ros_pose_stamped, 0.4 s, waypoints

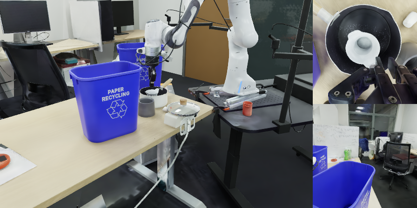R 539 -9 134, 3 -1 -100, 12 99 -1, 19. Camera 894 1288 593, -26 -88 -40, -96 29 -1
pose: {position: {x: 0.5387, y: -0.0085, z: 0.1336}, orientation: {x: 0.058, y: 0.998, z: -0.006, w: 0.017}}
gripper: {position: 0.0190}

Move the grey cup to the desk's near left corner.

pose: {position: {x: 0.5834, y: 0.1052, z: 0.1307}, orientation: {x: 0.002, y: 1.000, z: 0.016, w: 0.003}}
gripper: {position: 0.0400}
